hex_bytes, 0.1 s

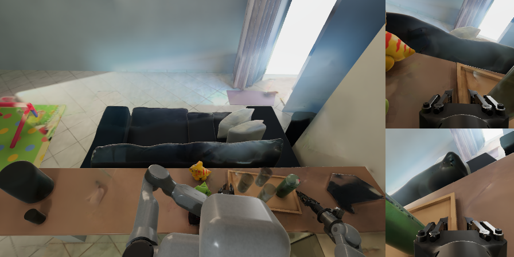R 674 1066 433, -14 51 85, 91 41 -10, 31. L 250 1068 479, 32 52 79, 91 -41 -10, 30. Camera 1104, 2 75 66, 100 -3 0

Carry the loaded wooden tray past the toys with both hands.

7E77FD810800800800AA47EC7FA813800800800AA7
